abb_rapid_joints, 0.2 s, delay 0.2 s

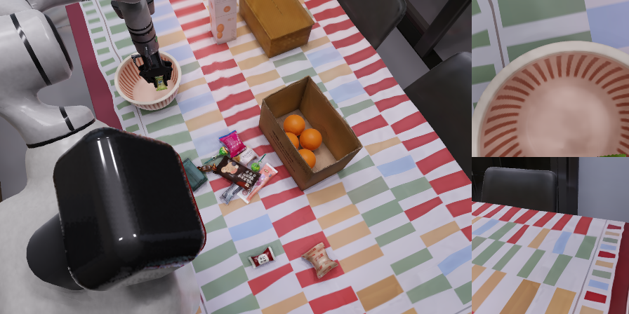R joints -3 111 -33 -76 -111 -89 99, 335 -401 150, 74 35 -57, 41 -91 -2, 62. L joints 14 -66 94 87 109 76 -247, 142 497 83, 0 -1 -100, 98 -18 0, 22. Camera 130 -93 829, 15 36 -92, 92 -38 0
T_ROB_R: MoveAbsJ [-2.8,111.3,-32.9,-75.8,-110.8,-89.3,98.7], vmax, fine, tool0;
T_ROB_R: g_MoveTo 62.0;
T_ROB_L: MoveAbsJ [13.6,-65.8,94.1,87.0,108.9,76.5,-247.5], vmax, fine, tool0;
T_ROB_L: g_MoveTo 21.6;

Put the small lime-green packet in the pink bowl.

T_ROB_L: MoveAbsJ [14.8,-70.1,96.6,82.5,111.9,71.8,-243.8], vmax, fine, tool0;
T_ROB_L: g_MoveTo 20.0;
